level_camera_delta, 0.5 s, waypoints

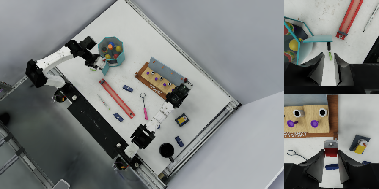R 201 1350 271, 25 92 31, 76 1 -65, 29. L -288 1338 487, 49 83 -26, -43 -3 -90, 25. Camera 1487, 0 98 22, 100 0 0

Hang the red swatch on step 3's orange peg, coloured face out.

R463457624541495466471 L500500500500500500501
